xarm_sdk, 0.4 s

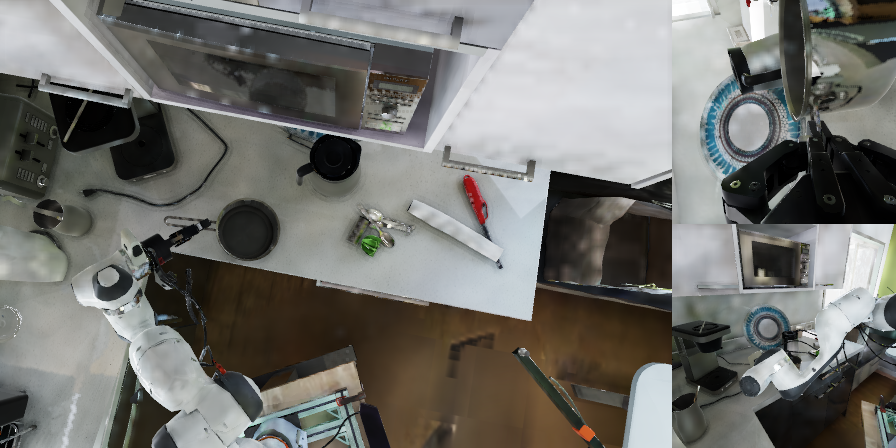R 647 -20 142, 28 -90 -33, 12 38 -92, 5. Camera 375 -294 1467, 13 -4 -99, -29 -96 0
arm.set_servo_cartesian([647.4, -20.5, 141.8, -109.9, 12.4, -167.0])
arm.set_gripper_position(46)

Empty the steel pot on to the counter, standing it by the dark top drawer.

arm.set_servo_cartesian([672.6, -7.8, 119.5, -98.5, 5.7, -163.5])
arm.set_gripper_position(0)
